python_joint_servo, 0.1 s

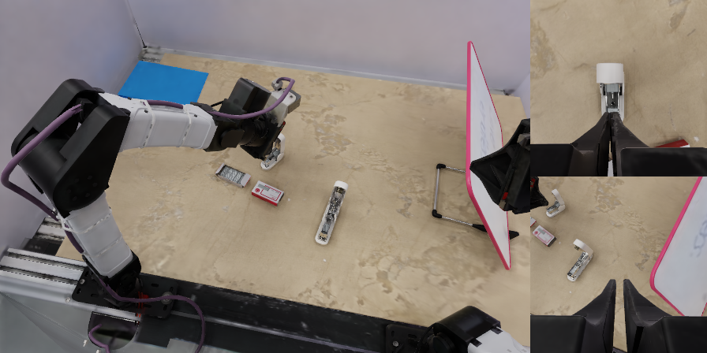R joints 35 41 78 -62 14 6, 174 -228 359, 85 31 -43, 34 -94 0, 7. L joints -31 98 57 -3 1 2, 368 82 67, 59 -38 -71, -55 -84 0, 0. Camera -123 1 711, 54 10 -84, 18 -98 0
right.servo_j([0.617, 0.715, 1.360, -1.083, 0.243, 0.103])
right.gripper.move(0.007)
left.servo_j([-0.538, 1.719, 0.988, -0.050, 0.018, 0.034])
left.gripper.move(0.000)

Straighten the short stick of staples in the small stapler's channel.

left.servo_j([-0.536, 1.707, 0.960, -0.057, 0.015, 0.029])
